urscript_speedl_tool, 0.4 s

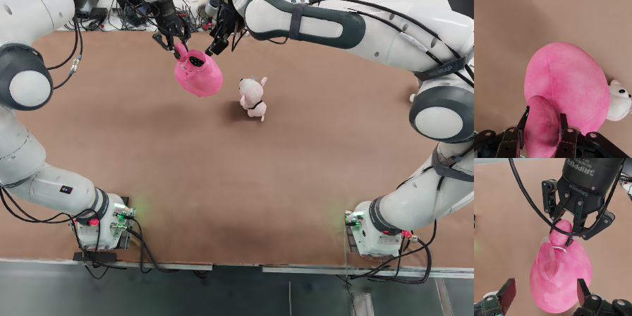R -89 607 656, -60 79 9, 13 -2 99, 72. L -201 680 696, 23 92 -31, 73 4 68, 34. Camera 1036, -1 92 39, 100 1 0

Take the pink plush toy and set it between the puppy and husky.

speedl(in_tool([0.000, 0.000, 0.000, 0.00, 0.00, 0.00]), a=5) # right
rq_move(37) # right
speedl(in_tool([0.000, -0.001, 0.002, 0.00, 0.00, 0.00]), a=5) # left
rq_move(255) # left
